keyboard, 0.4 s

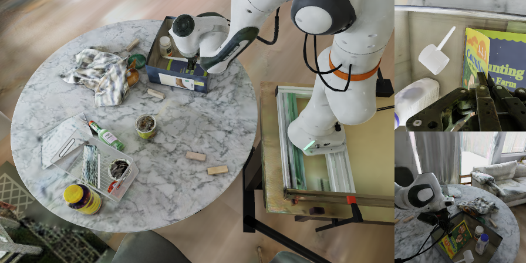R -9 882 782, 10 90 42, -14 43 -89, 4. Camera 992, 0 89 45, 100 0 0

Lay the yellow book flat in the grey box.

> x4
